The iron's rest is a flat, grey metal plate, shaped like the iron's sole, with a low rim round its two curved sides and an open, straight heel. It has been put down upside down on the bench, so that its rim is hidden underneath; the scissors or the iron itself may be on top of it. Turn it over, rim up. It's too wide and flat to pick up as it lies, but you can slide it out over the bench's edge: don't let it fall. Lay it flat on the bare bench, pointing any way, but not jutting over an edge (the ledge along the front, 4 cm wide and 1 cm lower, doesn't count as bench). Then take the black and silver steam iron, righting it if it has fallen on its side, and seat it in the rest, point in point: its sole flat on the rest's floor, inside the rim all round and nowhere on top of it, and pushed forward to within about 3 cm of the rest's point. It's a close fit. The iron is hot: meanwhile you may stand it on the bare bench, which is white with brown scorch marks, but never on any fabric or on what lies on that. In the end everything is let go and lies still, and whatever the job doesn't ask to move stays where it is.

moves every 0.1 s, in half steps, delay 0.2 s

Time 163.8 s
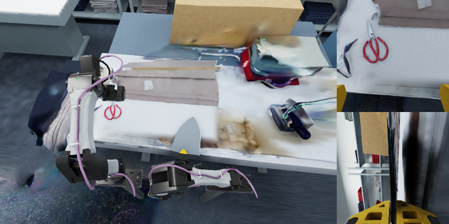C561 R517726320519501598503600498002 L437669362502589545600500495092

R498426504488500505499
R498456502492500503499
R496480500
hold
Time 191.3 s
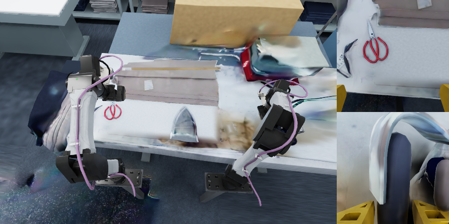C561 R626714360534593513593465509033 L437669362502589545600500495092

R503462510511500539490
R509466511509498540490
R519474517506496536490
R525480516508494532490
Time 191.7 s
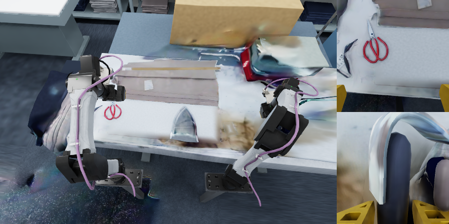C561 R624710359518597516598481504033 L437669362502589545600500495092

R523484515508490528490
R519486515508488526490
R519488515506488524490
R519490515506488524490
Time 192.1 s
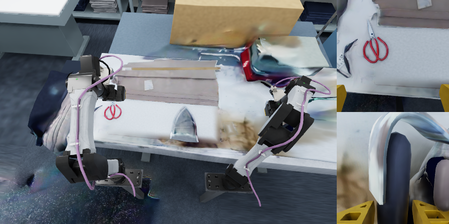C561 R627706359504599516600496499033 L437669362502589545600500495092

R519490515508488524490
R515492515509488517490
R509494513509488513490
R507496514509488509490
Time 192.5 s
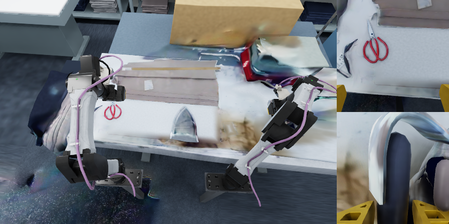C561 R629705360497599515600504499033 L437669362502589545600500495092

R507496516509488509490
R507496516509488509490
R507496516511488509490
R505498514510490507490
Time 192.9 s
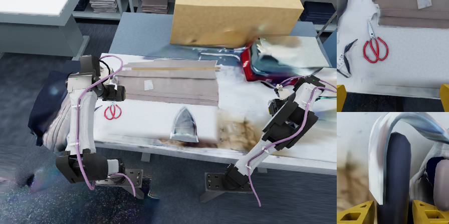C561 R630705360494599515600506500033 L437669362502589545600500495092

R503500514510490503490
R501500516508492501490
R501502516506494502490
R501502516506496502490
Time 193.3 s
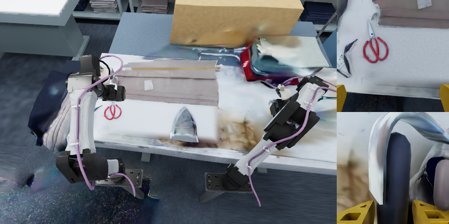C561 R630704359490598516600509502033 L437669362502589545600500495092

R501502516506498500490
R501500514506498500490
R503500512506500500490
R503500512506500500490
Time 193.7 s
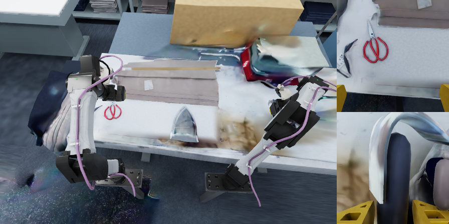C561 R630705360489598516599510504033 L437669362502589545600500495092

R503500512506502500490
R503500510
R503500508
R503500508
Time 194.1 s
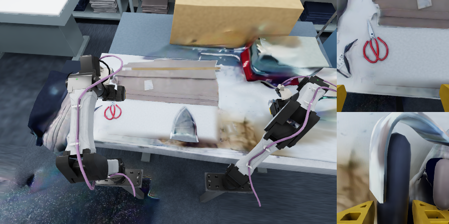C561 R630705360489598516599510504033 L437669362502589545600500495092

R503500508
R502500506
R502500504
hold
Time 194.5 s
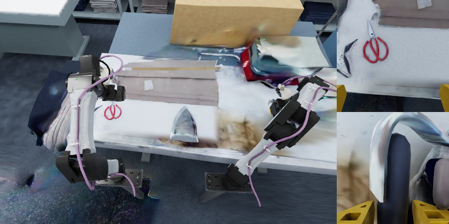C561 R630705360489598517599511504033 L437669362502589545600500495092

hold
hold
hold
R506504500498498496508
